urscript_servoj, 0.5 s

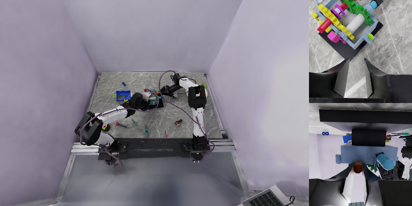R joints 12 135 106 -53 -52 98, 430 -54 92, -9 79 -61, -99 -13 -2, 18. L joints -40 81 44 2 0 0, 301 59 115, 63 -52 -57, -64 -77 -1, 33. Camera -196 22 937, 53 -3 -85, -2 -100 2
servoj([0.2081, 2.3587, 1.8425, -0.9320, -0.9025, 1.7038]) # right
rq_move(203) # right
servoj([-0.6919, 1.4111, 0.7645, 0.0372, -0.0024, 0.0051]) # left
rq_move(157) # left

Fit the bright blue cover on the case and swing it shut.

servoj([0.2096, 2.3580, 1.8474, -0.9387, -0.8925, 1.7046]) # right
rq_move(155) # right
rq_move(154) # left
